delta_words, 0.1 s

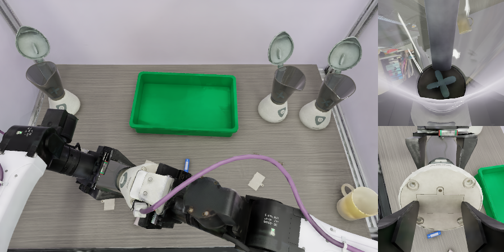R -73 538 160, -84 37 40, 31 -28 91, 56. L -138 607 204, 72 69 -3, 31 -28 91, 61. Camera 850, 0 86 50, 100 -1 0

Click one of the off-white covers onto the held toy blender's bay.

R left 1 down 1 near 1 tipaway 0 open 15 L right 1 up 1 near 1 tipaway 0 close 40
